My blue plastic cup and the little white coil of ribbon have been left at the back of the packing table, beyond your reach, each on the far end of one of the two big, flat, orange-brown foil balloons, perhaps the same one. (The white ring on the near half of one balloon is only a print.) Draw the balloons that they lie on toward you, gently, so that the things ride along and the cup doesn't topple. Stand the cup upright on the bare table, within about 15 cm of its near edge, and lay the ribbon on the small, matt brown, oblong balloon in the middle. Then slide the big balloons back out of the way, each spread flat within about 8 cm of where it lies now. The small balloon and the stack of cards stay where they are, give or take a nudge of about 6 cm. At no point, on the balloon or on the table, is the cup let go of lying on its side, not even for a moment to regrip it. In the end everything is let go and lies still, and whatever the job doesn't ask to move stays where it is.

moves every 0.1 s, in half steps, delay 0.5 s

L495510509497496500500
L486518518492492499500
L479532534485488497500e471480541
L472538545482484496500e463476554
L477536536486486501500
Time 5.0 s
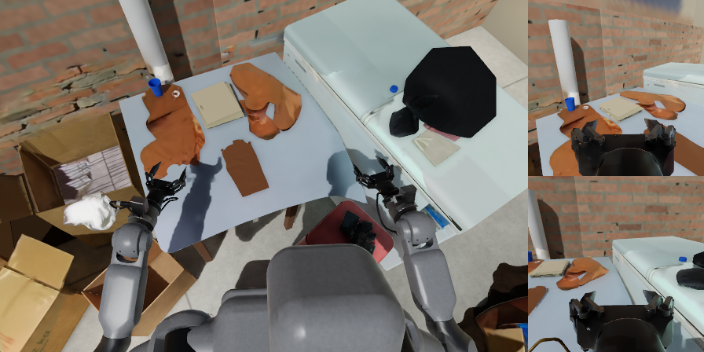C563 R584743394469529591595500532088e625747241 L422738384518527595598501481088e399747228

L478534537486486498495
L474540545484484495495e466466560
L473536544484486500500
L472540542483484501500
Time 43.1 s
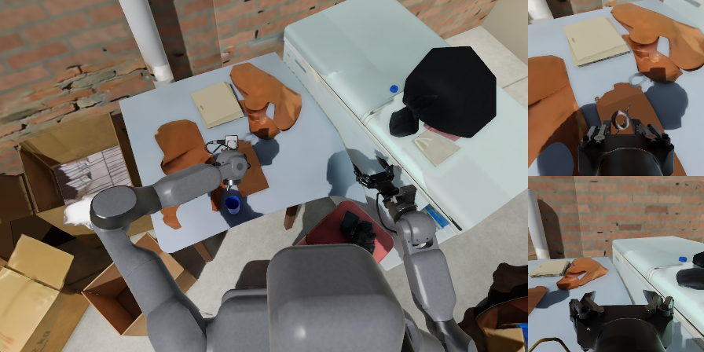C563 R584743394469529591595500532088e625747241 L472778411496582557600500507036e406686318

L499512506
L498508507
L496508508
L496510508
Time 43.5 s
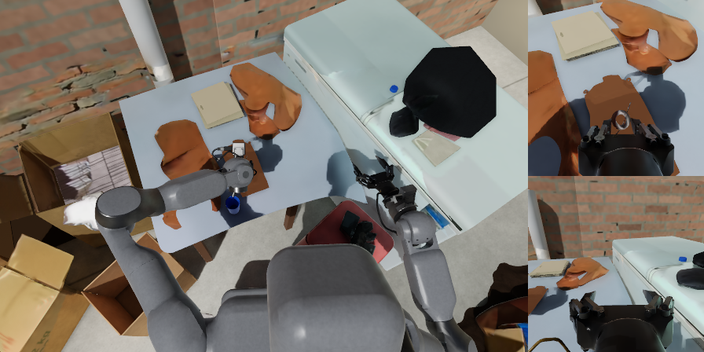C563 R584743394469529591595500532088e625747241 L476784408497583556600500505036e407689319

L495510507
L495510507
L496504508
L496498508
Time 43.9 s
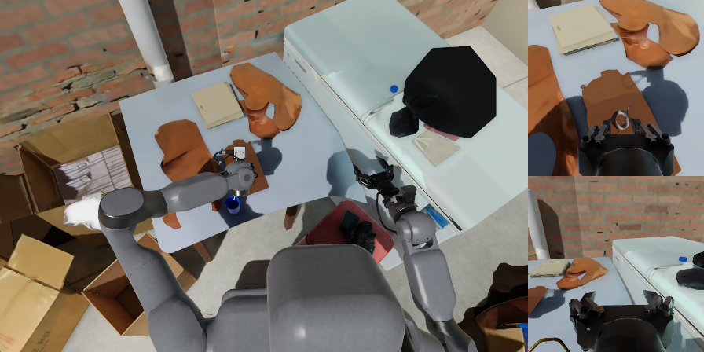C563 R584743394469529591595500532088e625747241 L476786408497583556600500505036e408691319

L496494508
L496494508
L496494508
L498496507
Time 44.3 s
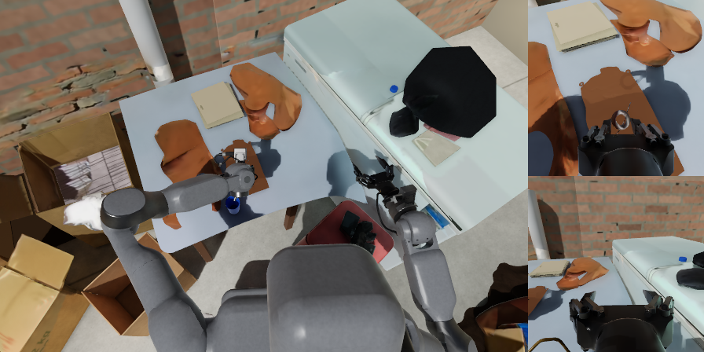C563 R584743394469529591595500532088e625747241 L476789408497583556600500505036e408692319

L498496504
L500496503
hold
hold
hold
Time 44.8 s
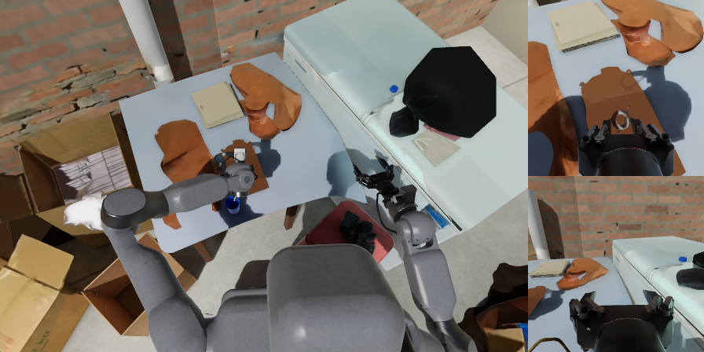C563 R584743394469529591595500532088e625747241 L476789408497583556600500505036e408692319

L500500500500500500519
L500500500500500500519
L500500500500500500514
hold
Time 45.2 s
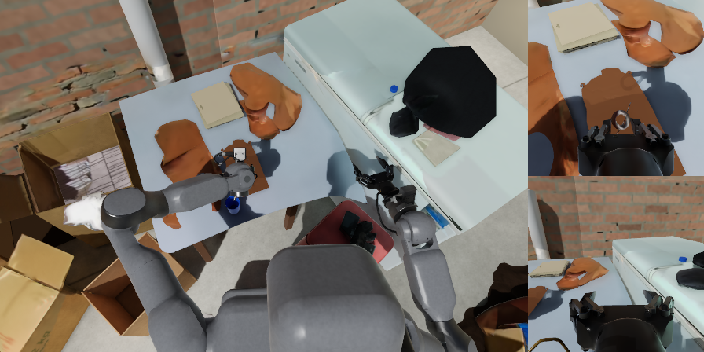C563 R584743394469529591595500532088e625747241 L476789409497582556600500505036e408692319

hold
hold
hold
L500480500
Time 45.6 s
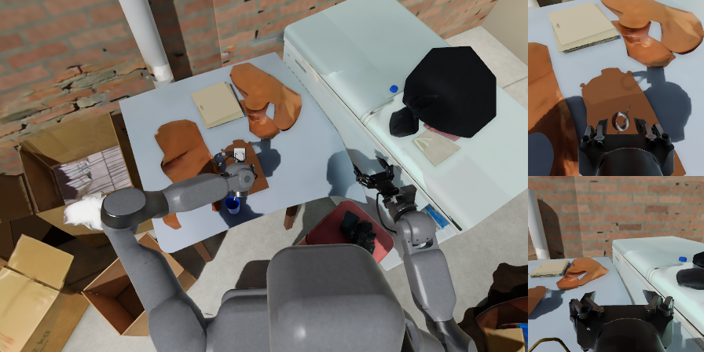C563 R584743394469529591595500532088e625747241 L476789409497582556600500505053e408692319

L500462500
L489432496502498499500
L477416487503496500500
L457444478503492500506
L447482468503490500506e455512459
L435506459503488500500e451524454
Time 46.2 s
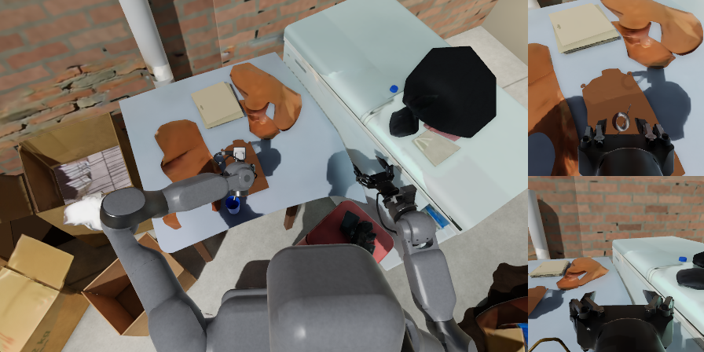C563 R584743394469529591595500532088e625747241 L476785409497582556600500506053e407690318

L467508470502492499500
L465508471500494500500
L451508467503492500500
L434512460503488500500
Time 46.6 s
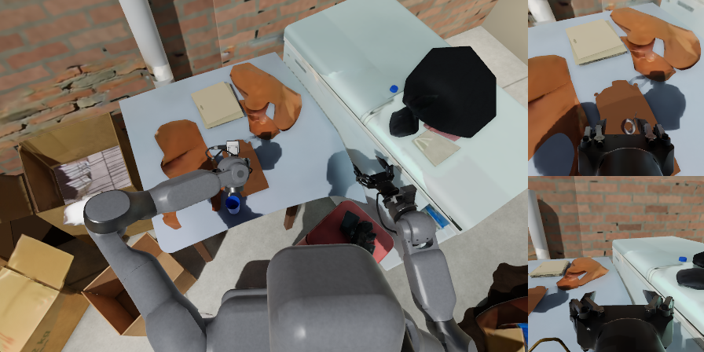C563 R584743394469529591595500532088e625747241 L467774406493581558599501511058e401686313

L463512468500492500500
L462510471500492500508
L449510467501490502508
L432514459501488502505e464518444
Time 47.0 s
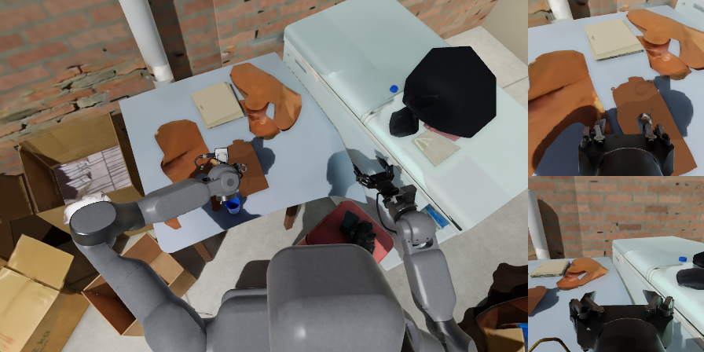C563 R584743394469529591595500532088e625747241 L457774401489579560598499518059e394688307

L464510470e476518463
L464510470502494499500
L450506468503490500500
L434512458500488500500
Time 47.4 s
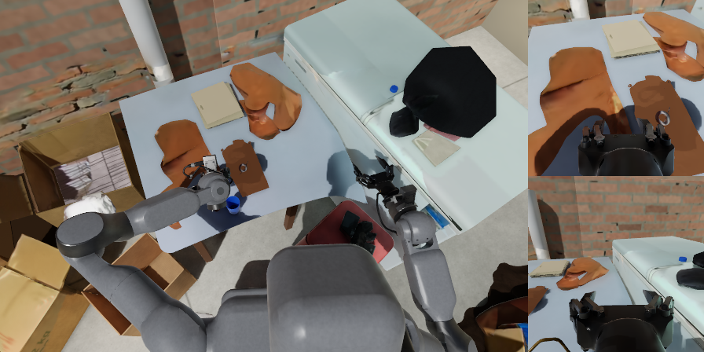C563 R584743394469529591595500532088e625747241 L447775395485578560597499525065e389689299

L463510473500494500500
L462512471502492499507
L451512467503490500507
L439514461501488502505
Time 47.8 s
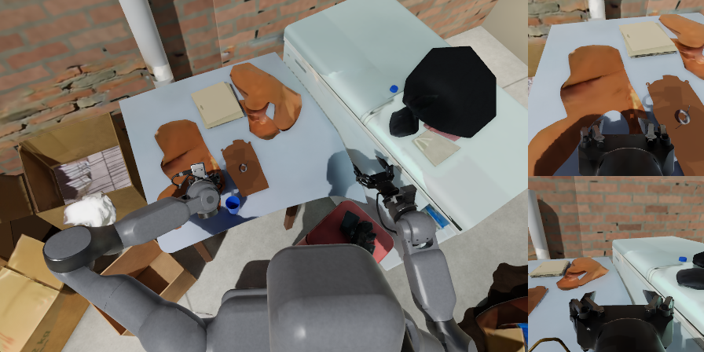C563 R584743394469529591595500532088e625747241 L436776390481577561595499532066e384691291

L457524468500492500500e486514460
L466532473500494500500e491518469
L480540480
L490540487
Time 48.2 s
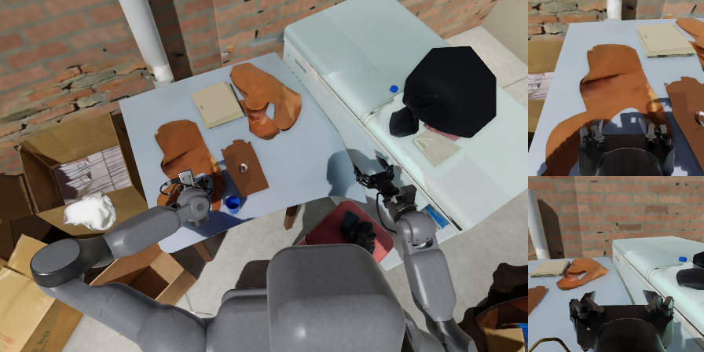C563 R584743394469529591595500532088e625747241 L426777384476575561592498538072e380691283

L494528492
L498524494
L500524497
L501528494
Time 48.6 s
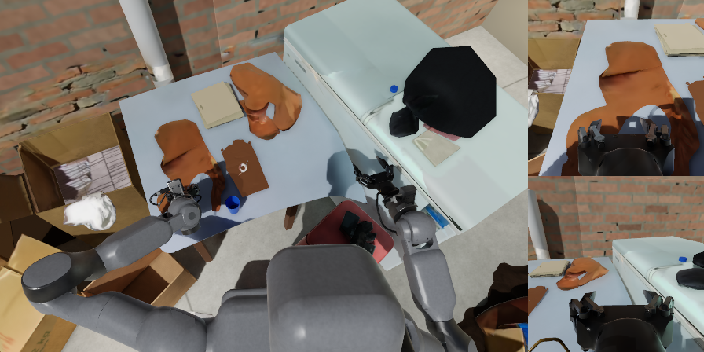C563 R584743394469529591595500532088e625747241 L419782380474575561591498542073e377693276

L499522496
L499518496
L499518496
L500522497
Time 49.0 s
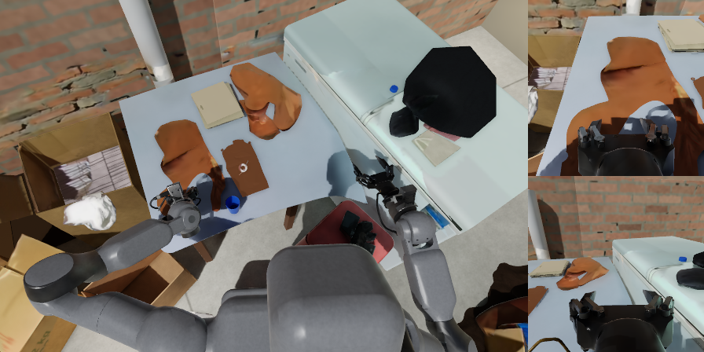C563 R584743394469529591595500532088e625747241 L418787379473575561591498542073e377694276

L500522497
L499516496
L501510494
L499510493
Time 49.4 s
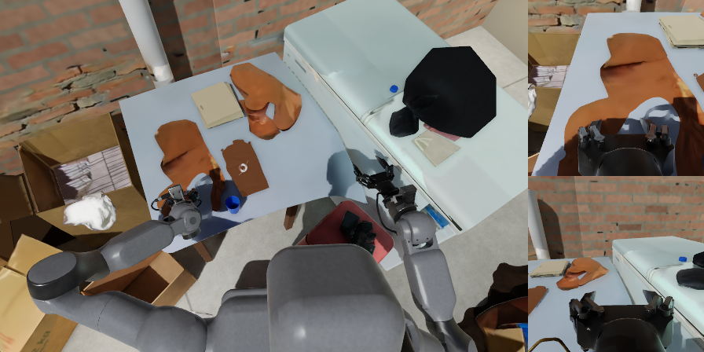C563 R584743394469529591595500532088e625747241 L418789379473575561591498542073e378695277

L499510493
L499508493
L499508493
L499508493
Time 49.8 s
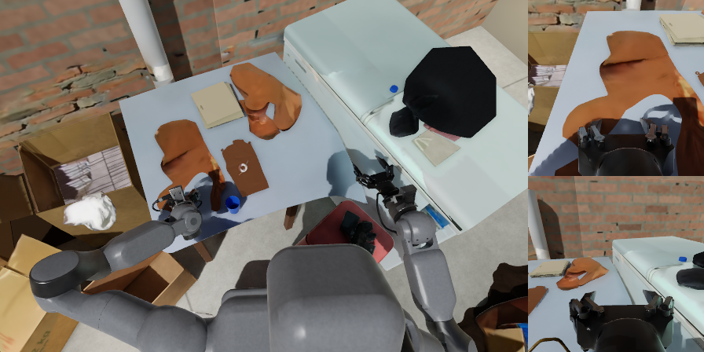C563 R584743394469529591595500532088e625747241 L418791380473574561591497542073e378696278

L501508494
L501508494
L494506505
L490506516
L477506536
L470506549
L463506557
L462506558497500500500
L466506547
L466506547500500500500e507514512
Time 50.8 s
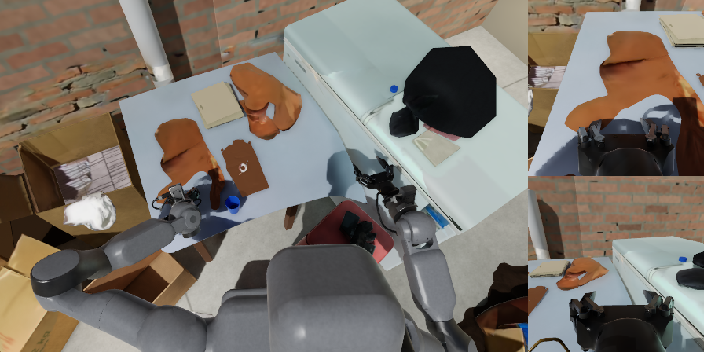C563 R584743394469529591595500532088e625747241 L417791384474574562591497542073e379696280

L465506555e511518517
L467508549
L468508550497500500500
L466506554
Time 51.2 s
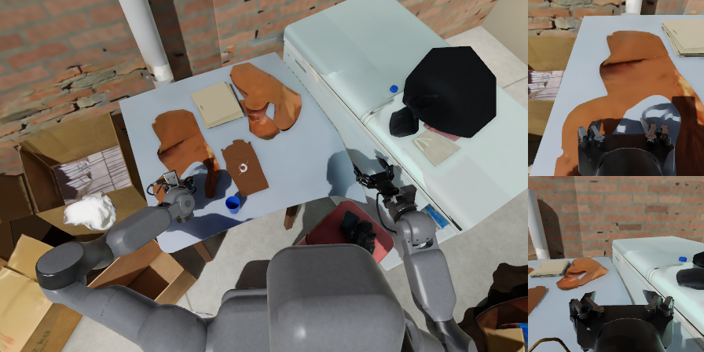C563 R584743394469529591595500532088e625747241 L410791396474575561591497541074e380697284

L467506549498500501500
L467506546
L470506546497502500500
L470506543
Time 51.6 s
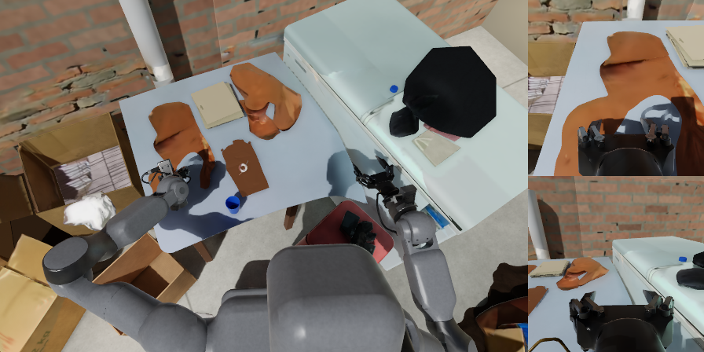C563 R584743394469529591595500532088e625747241 L404791407475574562592497540074e383698288

L477506526e510514513
L484506518e509516508
L486506518
L489506519
